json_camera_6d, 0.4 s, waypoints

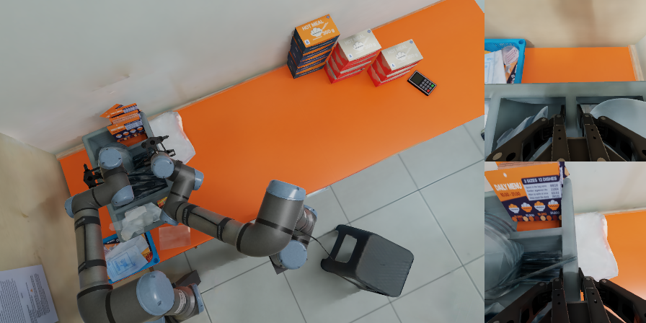R -371 -28 1327, -30 -16 94, 90 -38 23, 27. L -565 102 1302, -35 36 87, -42 -89 20, 25. Camera 1485, 0 -22 -98
{"right": {"position": [-0.371, -0.028, 1.327], "rotation": [-0.320, -0.912, -0.256, 0.897, -0.379, 0.226], "gripper": 0.027}, "left": {"position": [-0.565, 0.102, 1.302], "rotation": [-0.840, 0.291, -0.458, -0.417, -0.886, 0.204], "gripper": 0.025}}

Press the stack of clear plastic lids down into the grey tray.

{"right": {"position": [-0.404, -0.024, 1.326], "rotation": [-0.315, -0.912, -0.263, 0.900, -0.375, 0.222], "gripper": 0.000}, "left": {"position": [-0.601, 0.105, 1.299], "rotation": [-0.840, 0.291, -0.459, -0.416, -0.888, 0.197], "gripper": 0.000}}
